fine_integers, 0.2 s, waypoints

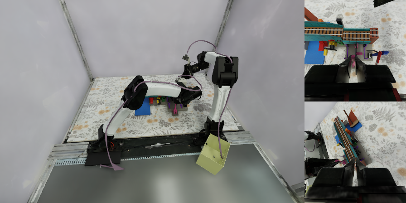R 400 -204 182, 20 85 -49, 81 -42 -40, 4. L 261 -144 118, 87 3 -49, 2 -100 -2, 13. Camera -381 67 707, 73 -6 -69, -8 -100 0
39967,-20417,18247,-19860,-9097,-7839,430,26085,-14386,11822,-26835,-110,-15714,1298

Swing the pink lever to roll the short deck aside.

39979,-20415,18309,-19882,-9048,-7797,456,23244,-14138,12784,-27171,17,-15487,1068
